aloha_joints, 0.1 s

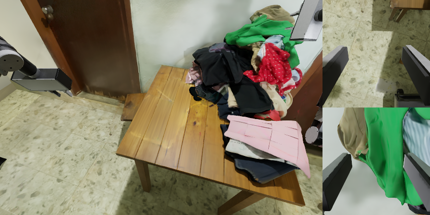R joints 159 -69 -84 -77 11 82 86, 853 -551 441, 90 -17 -41, -40 8 -91, 44. L joints -131 -62 121 -117 -37 114 -43, 637 420 223, 38 -1 -92, 0 -100 1, 45. Torso joints 534. Base. Head 0 47. Camera 143 0 672, 68 0 -73, 0 -100 0
[-2.282, -1.083, 2.105, -2.033, -0.643, 1.991, -0.746, 0.54, 2.779, -1.209, -1.471, -1.337, 0.188, 1.426, 1.500, 0.54, 0.534, 0.000, 0.000, 0.000, 0.000, 0.819]

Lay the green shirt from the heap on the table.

[-2.282, -1.083, 2.105, -2.033, -0.643, 1.991, -0.746, 0.54, 2.780, -1.209, -1.471, -1.337, 0.188, 1.426, 1.500, 0.55, 0.534, 0.000, 0.000, 0.004, 0.000, 0.817]
